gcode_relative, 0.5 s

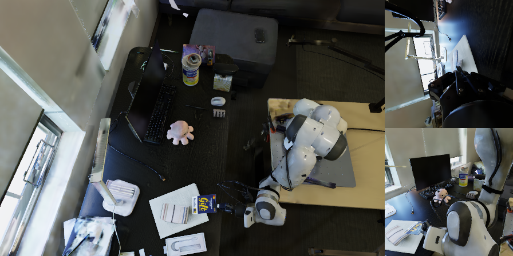R 473 397 125, 92 -15 -37, -36 7 -93, 2. Camera 558 627 1514, 4 -44 -90, -100 -6 -1

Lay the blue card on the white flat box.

G91 G1 X53.4 Y108.7 Z-0.9 A-0.3 B0.0 C4.8 S0.0
